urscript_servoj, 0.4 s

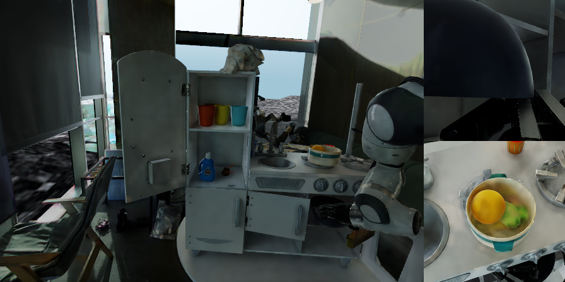R joints 6 34 -38 -127 142 121 -151, 625 -275 -161, 94 1 -35, -4 100 -6, 9. Camera 50 510 318, 87 -44 -23, -45 -89 3
servoj([0.1082, 0.5958, -0.6680, -2.2085, 2.4840, 2.1117, -2.6393])
rq_move(229)

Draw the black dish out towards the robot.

servoj([0.1340, 0.5597, -0.6885, -2.2486, 2.4700, 2.1395, -2.6380])
rq_move(131)
